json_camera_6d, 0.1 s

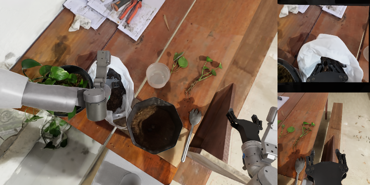R 359 76 631, 23 -56 80, 96 27 -9, 72. L -119 -57 754, 3 -37 93, 100 5 -1, 13. Camera 751, 0 -29 -96
{"right": {"position": [0.359, 0.076, 0.631], "rotation": [0.161, -0.785, -0.599, 0.959, 0.268, -0.093], "gripper": 0.072}, "left": {"position": [-0.119, -0.057, 0.754], "rotation": [0.038, -0.930, -0.367, 0.999, 0.046, -0.013], "gripper": 0.013}}

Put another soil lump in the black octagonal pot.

{"right": {"position": [0.359, 0.076, 0.631], "rotation": [0.161, -0.785, -0.599, 0.959, 0.268, -0.093], "gripper": 0.072}, "left": {"position": [-0.109, -0.046, 0.709], "rotation": [0.134, -0.935, -0.328, 0.983, 0.169, -0.078], "gripper": 0.000}}
